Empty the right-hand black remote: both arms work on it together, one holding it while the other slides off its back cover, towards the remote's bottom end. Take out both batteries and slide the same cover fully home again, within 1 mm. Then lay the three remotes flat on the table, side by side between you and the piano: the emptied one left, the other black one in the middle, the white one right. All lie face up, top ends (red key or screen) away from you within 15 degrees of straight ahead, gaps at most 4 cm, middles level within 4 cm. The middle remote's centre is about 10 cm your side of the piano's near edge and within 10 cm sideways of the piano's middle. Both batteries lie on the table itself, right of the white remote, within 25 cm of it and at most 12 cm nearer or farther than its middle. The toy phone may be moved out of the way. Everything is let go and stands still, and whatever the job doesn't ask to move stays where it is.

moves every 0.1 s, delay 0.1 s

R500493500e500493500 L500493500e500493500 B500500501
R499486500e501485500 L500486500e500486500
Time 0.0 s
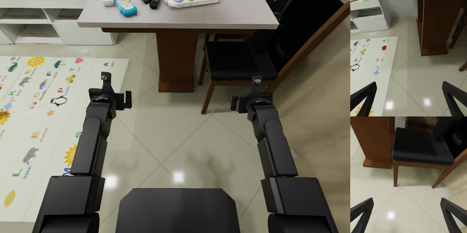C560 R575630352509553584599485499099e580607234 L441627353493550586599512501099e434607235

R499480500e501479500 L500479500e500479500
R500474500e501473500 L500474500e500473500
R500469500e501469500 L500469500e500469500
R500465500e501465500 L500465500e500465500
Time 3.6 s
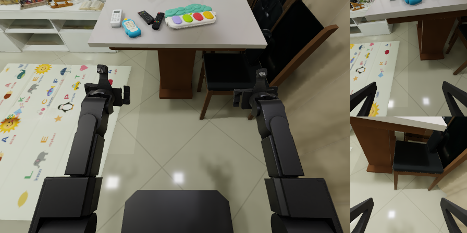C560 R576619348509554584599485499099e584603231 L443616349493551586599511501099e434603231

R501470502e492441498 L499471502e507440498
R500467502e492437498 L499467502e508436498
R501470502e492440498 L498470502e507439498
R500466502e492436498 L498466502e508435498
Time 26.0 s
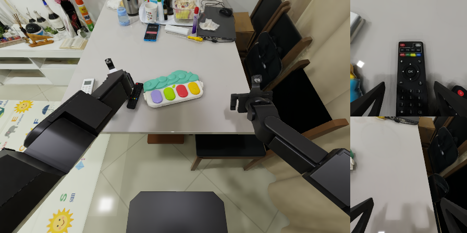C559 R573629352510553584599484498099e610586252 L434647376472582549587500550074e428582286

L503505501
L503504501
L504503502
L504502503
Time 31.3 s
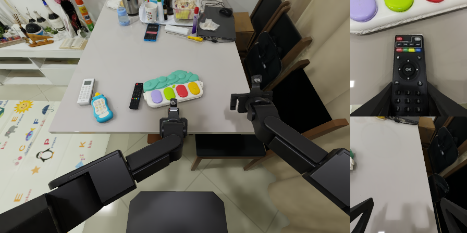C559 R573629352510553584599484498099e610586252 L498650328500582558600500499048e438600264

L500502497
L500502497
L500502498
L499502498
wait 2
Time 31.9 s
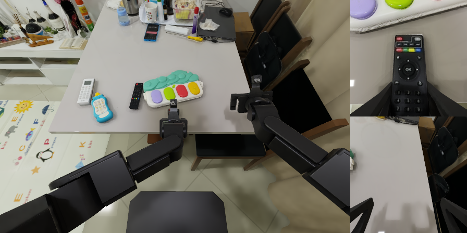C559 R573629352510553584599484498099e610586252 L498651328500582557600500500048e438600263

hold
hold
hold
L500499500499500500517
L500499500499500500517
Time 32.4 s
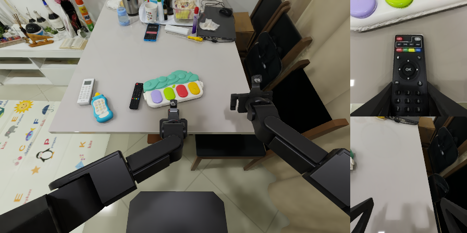C559 R573629352510553584599484498099e610586252 L498651328500582557600500500048e438600263

L499498501500500500515
L500498501
L500498501
L500498501
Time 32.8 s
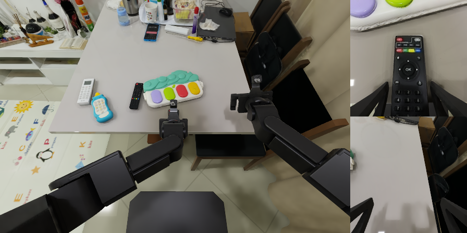C559 R573629352510553584599484498099e610586252 L498651328500582557600500500063e438600264

hold
L499487500
L500476500
L498464509503502499500
L491460516504503499500
L472469526505503501492
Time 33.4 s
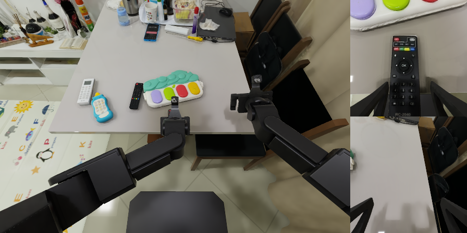C559 R573629352510553584599484498099e610586252 L499644327502585553600498500063e436598266

L464478533505504501492
L454487540503503501500
L447489548504503502500
L442492550504502502500
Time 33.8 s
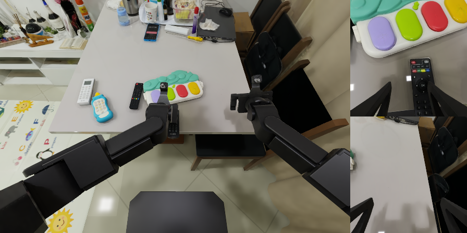C559 R573629352510553584599484498099e610586252 L489638339508583556600497491055e425592271

L439497549503502503500
L439498548502502503500
L439497549502501503500
L442498545503500503500
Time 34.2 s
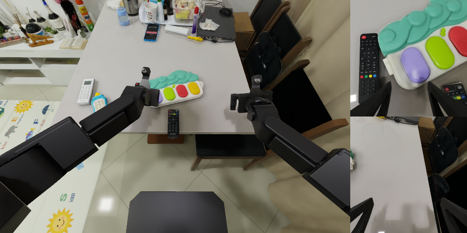C559 R573629352510553584599484498099e610586252 L472637357513581558598496482055e415584275

L447502538502500503500
L460509524500499503500
L470511516500498503500
L483514507
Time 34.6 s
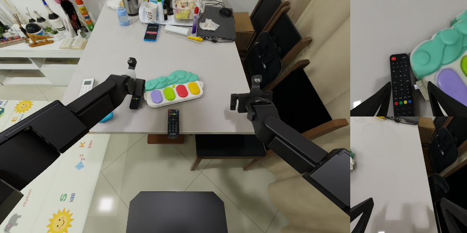C559 R573629352510553584599484498099e610586252 L458639370514579559598498480055e411578279

L490515503
L494508502
L501503500
L504498501
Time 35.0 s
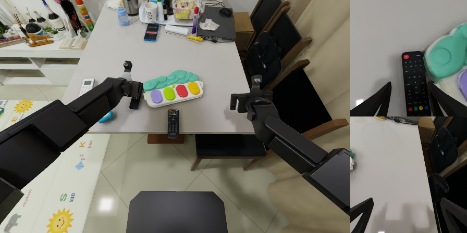C559 R573629352510553584599484498099e610586252 L452644371511580559598500482055e411578279

L504498501
L503498501
L503498501
L503498501
L501498501
L500498501
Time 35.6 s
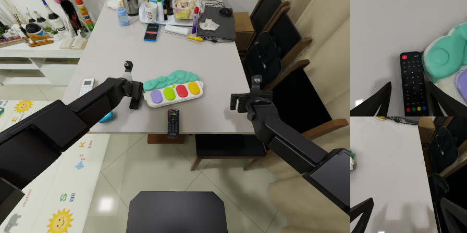C559 R573629352510553584599484498099e610586252 L453644371512580560598500481055e412578280

L500498501
L500498501
L500498501
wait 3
L501501500500497500500
L503503500499495500500
L506505500499494500500
L505506499499494500500
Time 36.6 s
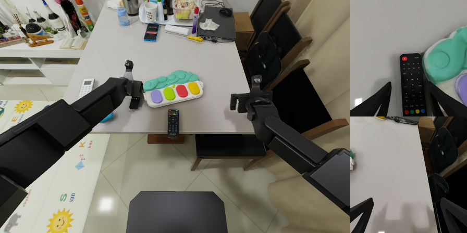C559 R573629352510553584599484498099e610586252 L454644372509579560599500486055e413579280

L502505498499497500500
L498503498
L497503498
L499502498
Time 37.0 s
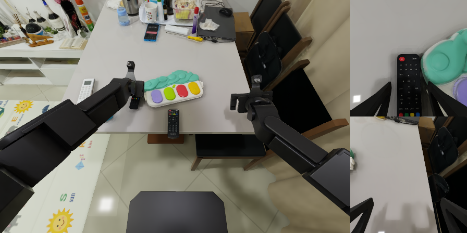C559 R573629352510553584599484498099e610586252 L455645372506580560599499490055e416580281

L499502497
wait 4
L499502498
L498503498500499500500
L498506498
L498509498
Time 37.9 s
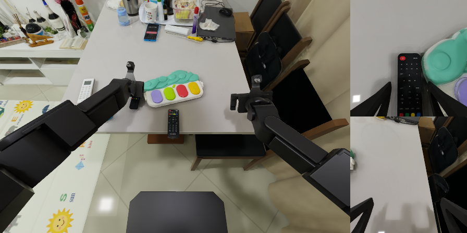C559 R573629352510553584599484498099e610586252 L455646372506580560600499490055e416580281

L499509498
L498508498
L499508499
L499508499
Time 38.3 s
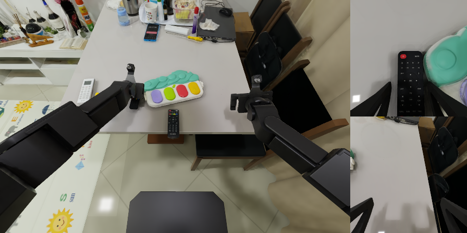C559 R573629352510553584599484498099e610586252 L454648372506580560600499491055e417581281

L499508499
L499507499
L499504499
L499502499
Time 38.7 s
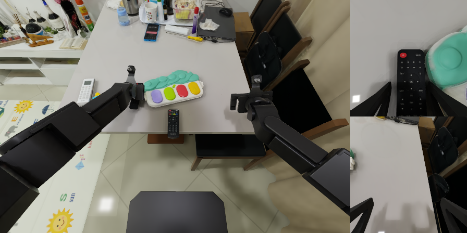C559 R573629352510553584599484498099e610586252 L454651372506580560600500491055e418581281

hold
hold
L499500499500500500460
L499501499500500500460
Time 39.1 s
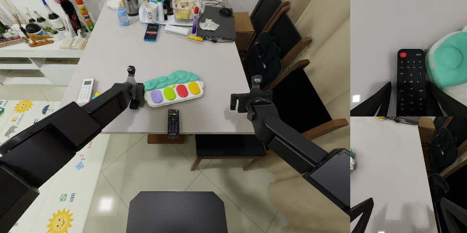C559 R573629352510553584599484498099e610586252 L454651372506580560600500491047e418581281

L499501499500500500461
L499501499500500500461
L499500499500500500461
hold
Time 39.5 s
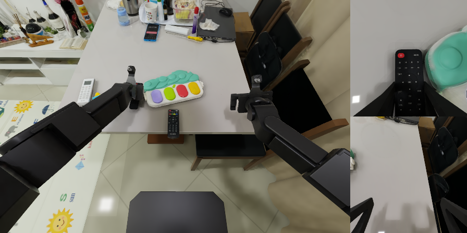C559 R573629352510553584599484498099e610586252 L454651372506579560600499491040e418582281

R486493496494498509460 L498487499
R471486492488497517460 L499473499
R465471494490497519467 L505461500501501496490
R464467497491497520487 L504452504503501493490
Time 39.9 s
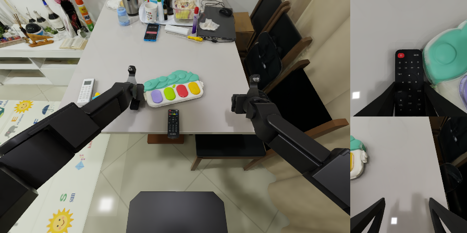C559 R566629348500566575600500501059e610585252 L456648370506582558600498492040e417582280

R463468497491497521500 L508453504502500486490
R463470496490497520500 L515458501500501480490
R460471496490497521500 L520465497498501474490
R459470497490497521500 L521471494497500469490
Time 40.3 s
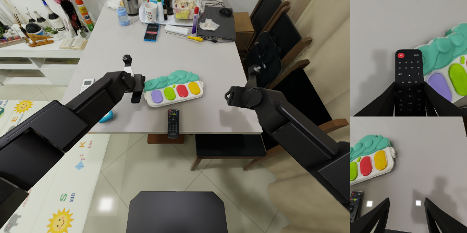C559 R553621344477576561596528502051e609586254 L462635369526579555596474492040e412581277

R463471496490497520500 L518475494497499469490
R463471496490497520500 L519476494496499469490
R463473495489498521500 L522475494496499468490
R462473496489498521500 L526476495496499468490
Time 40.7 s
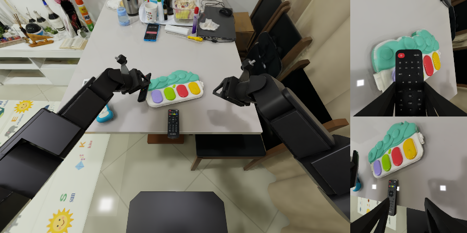C559 R538613340452576545584555497051e604588257 L471626365560563550573432497040e411585271

R462473496489498520500 L529480493495500467490
R463473496489497520500 L527482493495499467490
R463475498491497521500 L524482494494499468490
R465480502491497520500 L525482493494499468490
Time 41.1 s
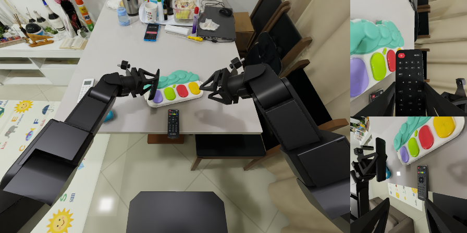C559 R523604336429565529564576488051e595592260 L482618361584530546532405504040e418592266

R466490507491496518500 L526481495495499468490
R468496513493496517500 L527480493495500467490
R472502514495497514500 L526482493494499467490
R475507514497498510500 L525481493494499467490
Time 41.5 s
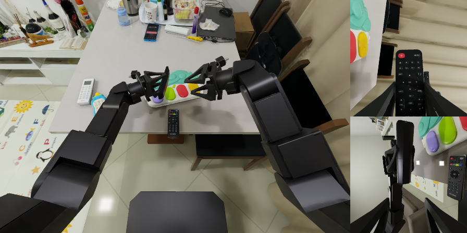C559 R507600338412545517542589485051e584596263 L494610357588486545478404514040e432599262

R481507511497499505500 L516489497497500481490
R485506509498500502500 L506495501500500496490e521504497
R489503506 L497494504e513502497
R491504504 L493488506502497498490
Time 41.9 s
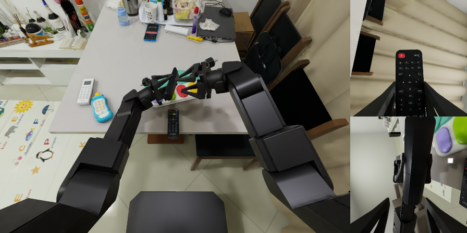C559 R502602340410540515538591484051e579597265 L498609355585475546463409518040e441603259

R493503502 L501491501
R495501502 L503492500
R497500502 L501493501
R497500502 L501493501
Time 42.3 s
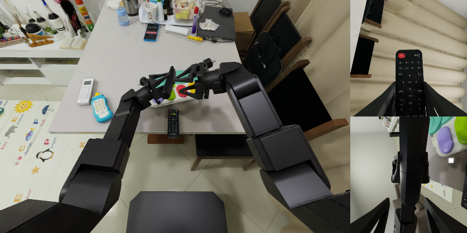C559 R501602341410540515538591484051e577597265 L497609356584474547462409517040e442603259

R497500502 L501495501
R497500502 L501495501
R498499502 L500496501
L500497501
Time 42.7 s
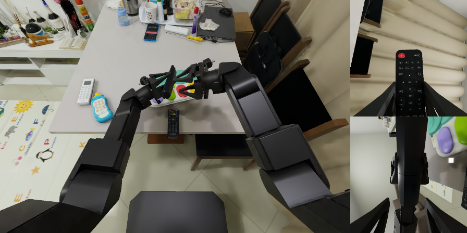C559 R500603341410540515538591484051e577597266 L498608356584473547462409517040e442603259

hold
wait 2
R496501500
R494502500499500501500
R492503500
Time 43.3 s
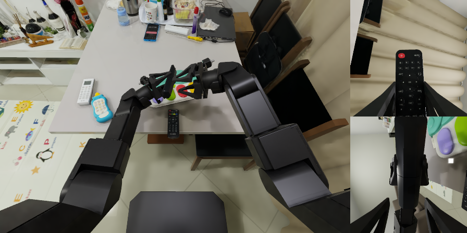C559 R500603341410540515538591484051e576597266 L498608356584473547462409516040e442603259

R492503500
R493504500
R493503500499501501500
R496502500
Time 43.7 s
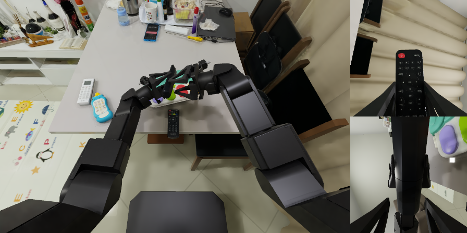C559 R496605342409539515537591483051e574598266 L498608356584473547462409516040e442603259

R496503500
R496505500
R496504499
R497501498
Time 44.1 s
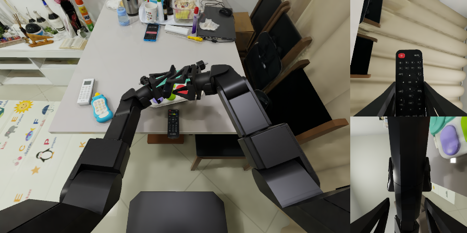C559 R495606342409539516536592482051e573598266 L498608356584473547462409516040e442603259

hold
hold
hold
R501501499499500500460
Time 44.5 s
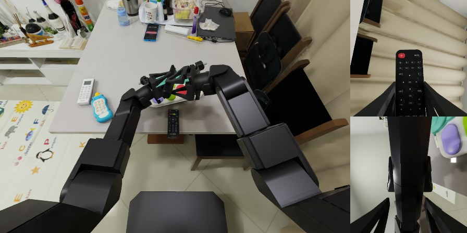C559 R494606342409539516536592482051e572598267 L498608356584473547462409516040e442603259

R501501499499500500460
R500499499500500501463
R500499499500500501464
R501499500500500500464
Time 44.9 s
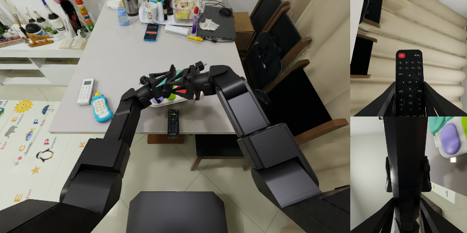C559 R494606342409539515536591482037e572598266 L498607356584473547462409516040e442603259

R500498500
R500498500
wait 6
R500499497
R499498495
R499497493
R498497491
R498497490
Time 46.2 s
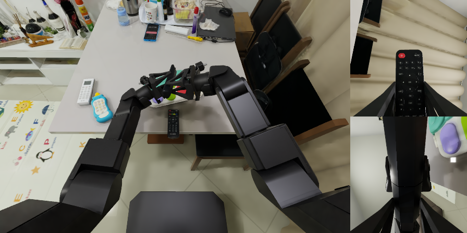C559 R494606341409539516536591481037e572598266 L498607356584473546462409516040e442603259

R499496490
R502496491
R505495493
R511493494
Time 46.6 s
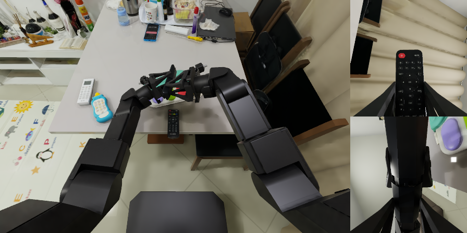C559 R494605339409539516536591481037e573599264 L498607356584473546462409516040e442603259

R517493495
R526494496500500498490
R533496496500500497490
R536499495499500490490
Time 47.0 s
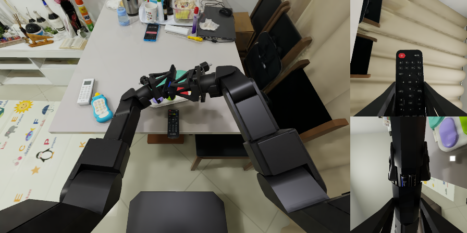C559 R499603337409540514537591482037e577598264 L498607356584473546462409516040e442603259

R536504494497499483490
R532505495498496476490
R529504498499495471490
R523506507505493472490
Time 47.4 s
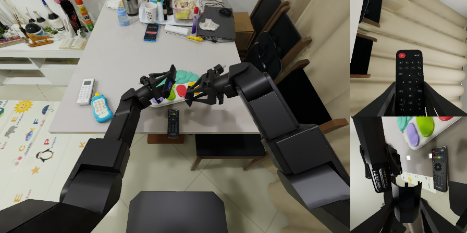C559 R514609334424564509560576476036e588592267 L498607356584473546462409516040e442603259

R519514512509491473490e521463533
R514525520512490475490e512467531
R517531530515489475490
R518536532515490475490
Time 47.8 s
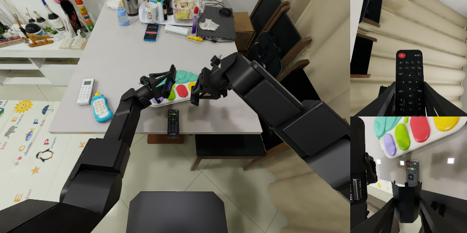C559 R519615340450585513586551497036e594580279 L498607356584473546462409516040e442603259

R517537532515489475490
R515536531515490477490
R513534532515491478490
R507532523510492483490
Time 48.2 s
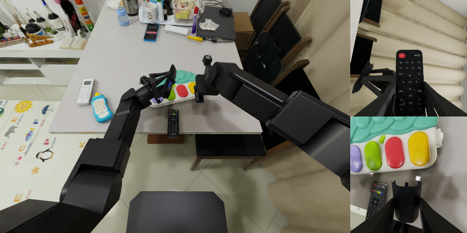C559 R525629353477592531596517520036e591575286 L498607356584473546462409516040e442603259

R506529517507495487490
R508525511504498492490
R506524505500500496490
R505514503
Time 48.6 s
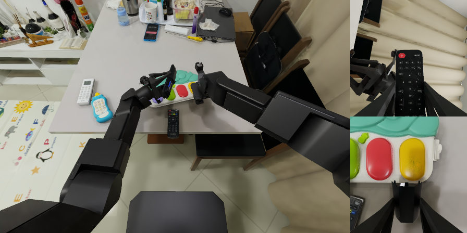C559 R526640359488591539596500529036e585575289 L498607356584473547462409516040e442603259

R503507500
R501502500500500500484
R501502500
R500500500
